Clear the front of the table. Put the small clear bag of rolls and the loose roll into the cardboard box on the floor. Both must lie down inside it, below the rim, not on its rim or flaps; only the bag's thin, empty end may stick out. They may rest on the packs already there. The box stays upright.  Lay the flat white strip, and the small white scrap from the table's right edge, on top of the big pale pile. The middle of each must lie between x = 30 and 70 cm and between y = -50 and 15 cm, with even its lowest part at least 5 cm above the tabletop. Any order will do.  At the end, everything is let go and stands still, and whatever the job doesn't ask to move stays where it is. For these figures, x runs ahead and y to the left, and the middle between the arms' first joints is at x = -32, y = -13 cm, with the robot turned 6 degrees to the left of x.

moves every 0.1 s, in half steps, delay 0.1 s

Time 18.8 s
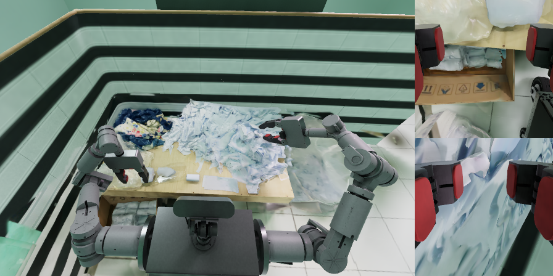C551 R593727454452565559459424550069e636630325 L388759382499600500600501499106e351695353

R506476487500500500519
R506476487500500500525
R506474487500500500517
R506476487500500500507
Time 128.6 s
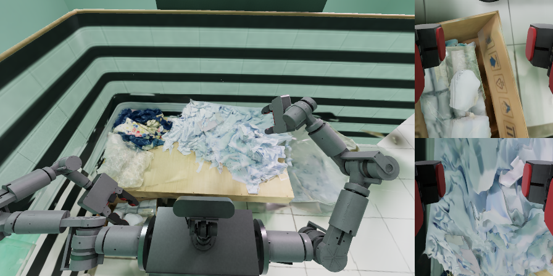C551 R592700450498581559515558420106e631641336 L386775335545587480480488403106e322647298

R578492396496490507500e602518414
R567500399498492508500e591526415
R553506406499492506500e575530421
R540508419498492504500e558528432
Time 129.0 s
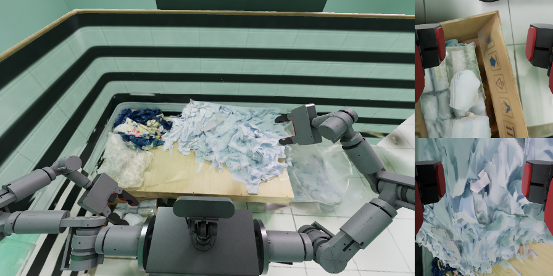C551 R607699429490582557518557420106e651644319 L386775335545587480480488403106e322647298

R525508439498494504500e540524451
R514506462e525516468
R505504485e512508486
hold
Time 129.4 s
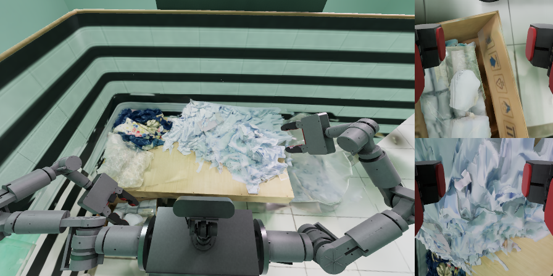C551 R612700418486582556519557420106e659648310 L386775335545587480480488403106e322647298

hold
hold
hold
hold
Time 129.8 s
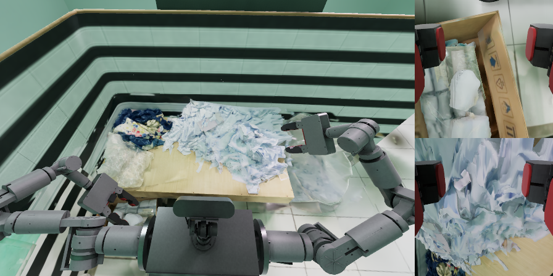C551 R612700418486582556520557420106e659648309 L386775335545587480480488403106e322647298

hold
hold
hold
hold
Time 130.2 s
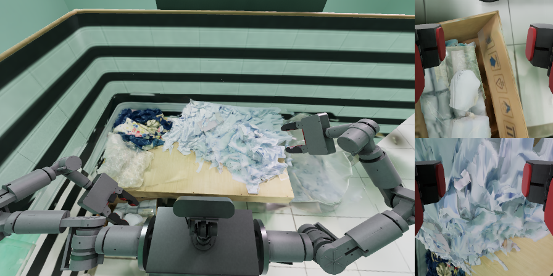C551 R612700418486582556520557420106e659648309 L386775335545587480480488403106e322647298

hold
hold
hold
hold
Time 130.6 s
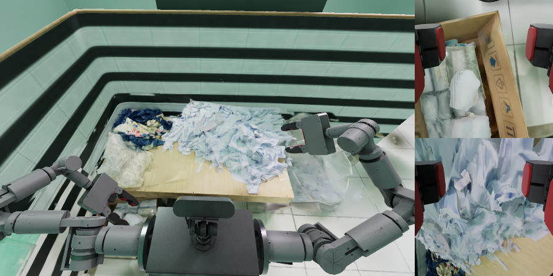C551 R612700418486582556520557420106e659648309 L386775335545587480480488403106e322647298

done
